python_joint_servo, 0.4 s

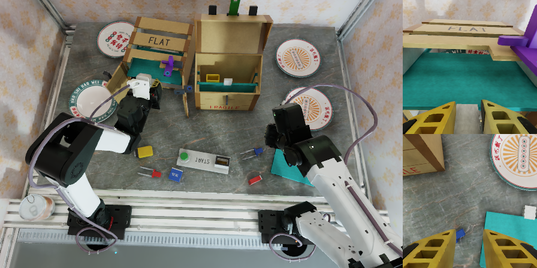R joints 20 63 46 -46 13 25, 258 -247 134, 49 -5 -87, -14 -99 -2, 28. L joints -19 110 34 66 -12 -4, 443 162 102, 97 -17 -18, -16 -99 6, 25. Camera 10 -29 844, 32 2 -95, 3 -100 -1
right.servo_j([0.344, 1.098, 0.807, -0.802, 0.228, 0.436])
right.gripper.move(0.028)
left.servo_j([-0.331, 1.926, 0.602, 1.151, -0.214, -0.070])
left.gripper.move(0.025)

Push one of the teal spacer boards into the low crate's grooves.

left.servo_j([-0.338, 1.946, 0.578, 1.162, -0.226, -0.037])
left.gripper.move(0.000)
